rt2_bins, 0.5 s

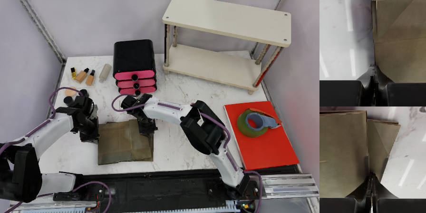R 241 32 19, 13 -1 -99, 17 -99 3, 0. L 203 262 44, 14 -7 -99, 13 -99 9, 0. Camera -101 -35 858, 51 2 -86, 0 -100 -2

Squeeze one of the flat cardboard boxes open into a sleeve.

0 129 124 129 124 128 127 255 128 121 140 139 130 130 255
